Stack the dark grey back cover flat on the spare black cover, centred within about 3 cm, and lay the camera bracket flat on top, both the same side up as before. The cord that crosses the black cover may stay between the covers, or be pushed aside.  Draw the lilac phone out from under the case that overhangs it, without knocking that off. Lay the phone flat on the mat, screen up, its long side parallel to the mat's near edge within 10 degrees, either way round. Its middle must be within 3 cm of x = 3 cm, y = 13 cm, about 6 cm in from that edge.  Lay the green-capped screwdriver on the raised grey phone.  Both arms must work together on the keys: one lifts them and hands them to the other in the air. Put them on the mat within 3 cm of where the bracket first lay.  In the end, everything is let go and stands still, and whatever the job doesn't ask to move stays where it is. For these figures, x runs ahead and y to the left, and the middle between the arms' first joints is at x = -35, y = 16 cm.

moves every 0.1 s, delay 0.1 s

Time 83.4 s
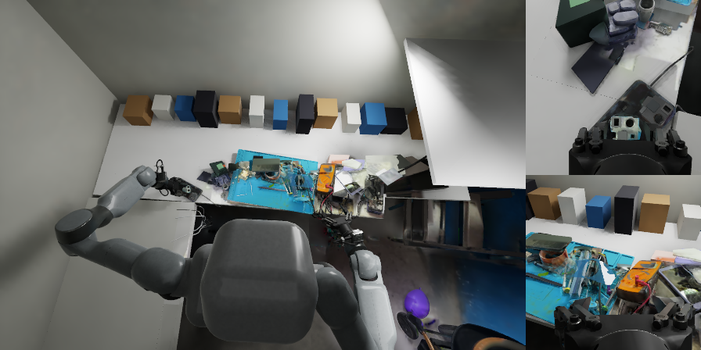C570 R580767305483560578598498522090e587696157 L399812339541591509522499402056e357689265

hold
hold
hold
L500490500
L500481500
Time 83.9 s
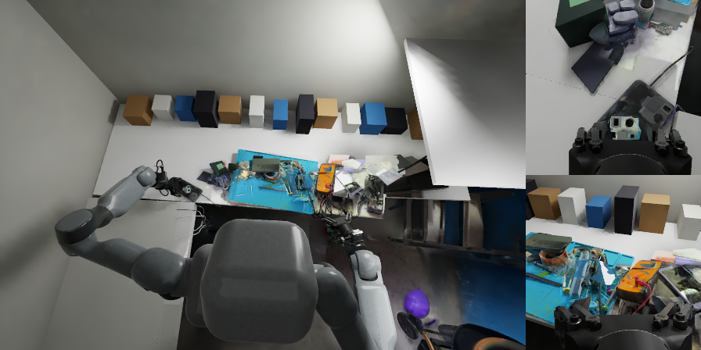C570 R580767305483560578598498522090e587696157 L399812338541591508522499402058e357688264

L504473500
L508471500501501499500
L516469494501508495500
L520467491502514492500
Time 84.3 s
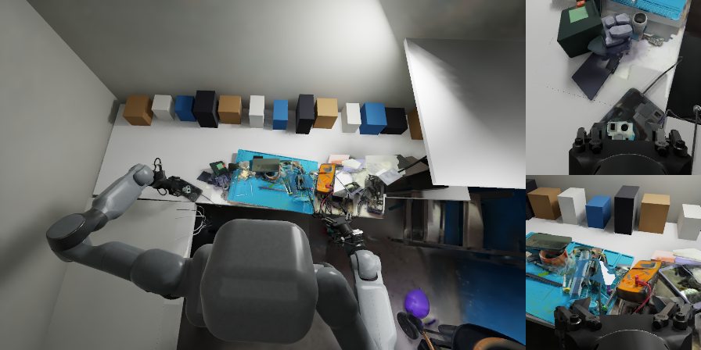C570 R580767305483560578598498522090e587696157 L401803336543590507519499402058e355685260

L522465490502515492500
L522465490501514493500
L517473494501510495500
L511482497502506496500
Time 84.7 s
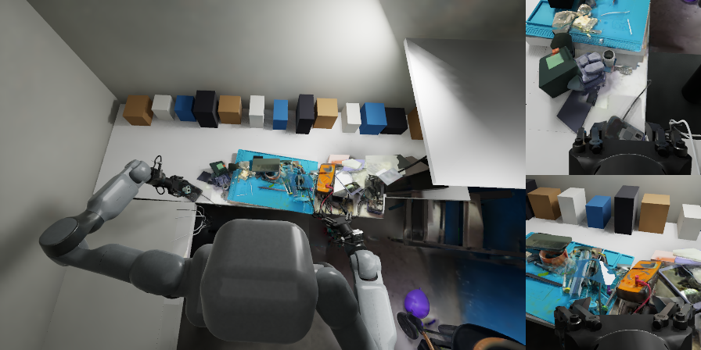C570 R580767305483560578598498522090e587696157 L410790331553585498499498400058e354683257

L504491499501503498500
L501496501
L500497502
L501497502
